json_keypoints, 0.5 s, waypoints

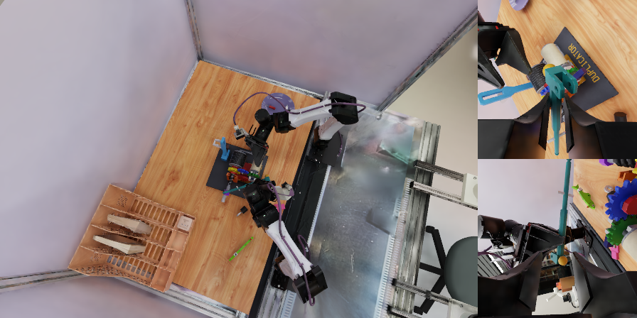R 260 -46 211, 15 97 -18, -6 -17 -98, 44. L 220 24 190, 0 -78 -62, -56 52 -65, 15. Camera 214 303 1349, 10 -28 -95, -94 -34 0
{"right": {"points": [241.7, -162.7, 231.8, 261.9, -40.6, 242.1, 257.9, -51.5, 179.0]}, "left": {"points": [220.3, 118.2, 265.2, 210.5, 33.3, 179.2, 230.2, 15.3, 201.8]}}

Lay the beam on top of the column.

{"right": {"points": [241.6, -162.8, 232.1, 261.8, -40.5, 242.8, 257.8, -51.6, 178.8]}, "left": {"points": [204.1, 94.7, 278.4, 197.2, -0.6, 205.1, 204.3, -11.0, 220.7]}}
